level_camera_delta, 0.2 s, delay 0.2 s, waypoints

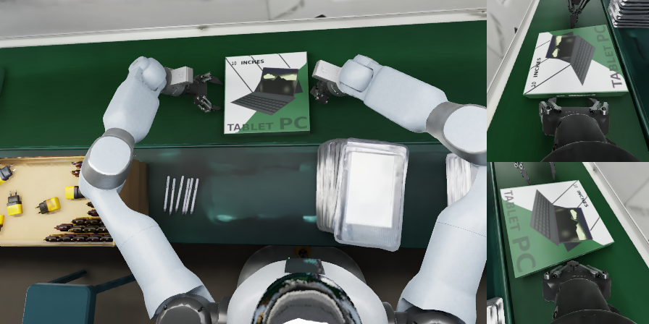R 54 1165 499, -35 90 26, 35 -14 93, 0. L -242 1168 506, 53 84 12, 0 14 -99, 83. Camera 1192, -14 96 23, 99 14 0

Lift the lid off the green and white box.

R493500500500501500500 L505500498500500500499
